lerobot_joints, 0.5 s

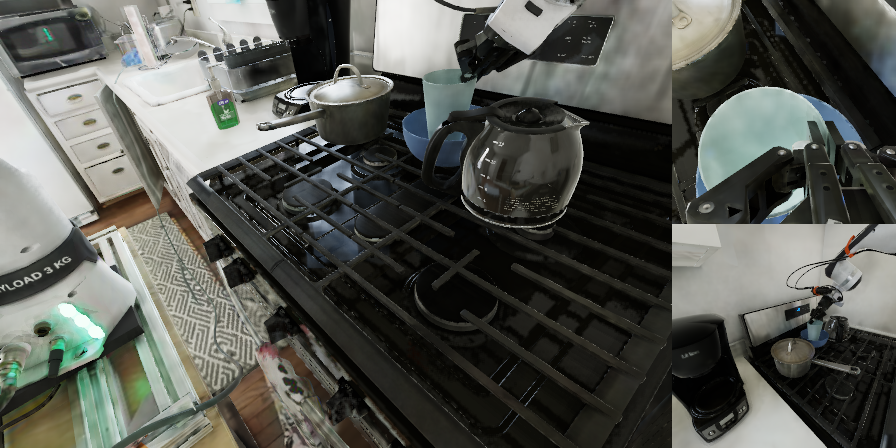R joints -15 36 -15 -87 55 104 69, 682 -154 170, 24 65 -72, 89 -45 -11, 9. Camera 130 -511 367, 43 66 -62, 78 -62 -13
{"j1.pos": -15.2, "j2.pos": 36.2, "j3.pos": -14.8, "j4.pos": -86.5, "j5.pos": 54.7, "j6.pos": 104.4, "j7.pos": 68.7, "grip.pos": 10}

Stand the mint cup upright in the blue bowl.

{"j1.pos": -16.1, "j2.pos": 38.4, "j3.pos": -14.7, "j4.pos": -84.7, "j5.pos": 55.2, "j6.pos": 103.4, "j7.pos": 68.3, "grip.pos": 0}
